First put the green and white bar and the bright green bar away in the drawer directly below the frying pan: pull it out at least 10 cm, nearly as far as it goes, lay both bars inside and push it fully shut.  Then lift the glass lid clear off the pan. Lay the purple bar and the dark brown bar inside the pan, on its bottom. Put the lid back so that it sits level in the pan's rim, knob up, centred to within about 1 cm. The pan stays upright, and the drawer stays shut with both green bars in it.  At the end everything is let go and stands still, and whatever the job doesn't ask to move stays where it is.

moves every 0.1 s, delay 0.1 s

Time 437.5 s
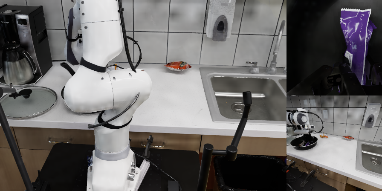C531 R447688547501600499402501480027e462538471

R496501500501500502530
R496500500501500502530
R497500500501500501521
R497500500501500501511
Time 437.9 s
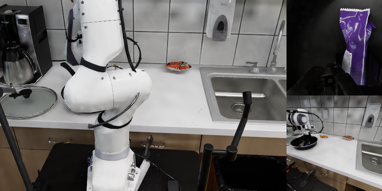C531 R446688548501600499402501480049e461538471

R497500499
R497500499
R498500498
R500500498e505499500
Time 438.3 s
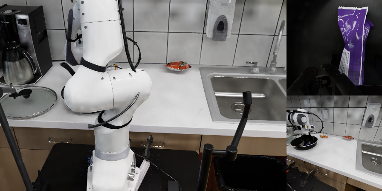C531 R445688548500600500402500480056e461538471

R501500498e505499500
R502500498
R503500498
R502500499
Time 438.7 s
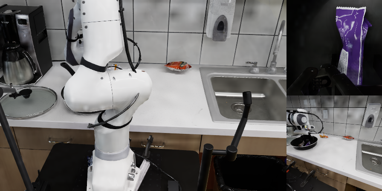C531 R445688548499600499402499480056e462538471

hold
hold
hold
hold
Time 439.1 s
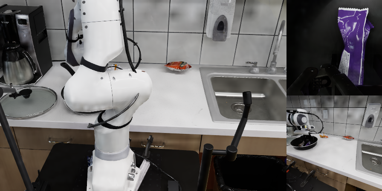C531 R446689548500600500402500479056e462538471

R500485500
R500472500
R500449499
R500431496
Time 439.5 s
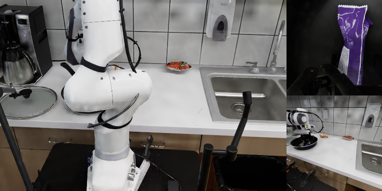C531 R445686549500600501402500479056e463537469

R490424493498491501504
R480425490498483502500
R467446488498472503510
R457466486498465504506
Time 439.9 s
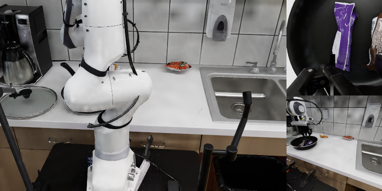C531 R442666549499600502404500471061e466531457

R451483486497460505511
R448491487496459506505
R447493489497458506512
R446492491498458507507
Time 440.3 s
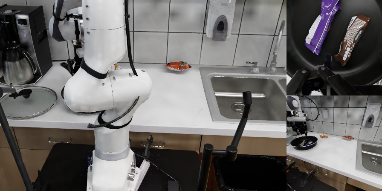C531 R429660545496600501422497437071e465529452

R445493492498458507511
R444494493498457506500
R442495494498457506508
R440497496499457505500
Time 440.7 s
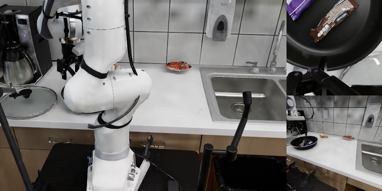C531 R415658543491600500455496411084e463530452

R438499497498457505500
R436501498498457504500
R435502499498457503500
R434504500498457503500
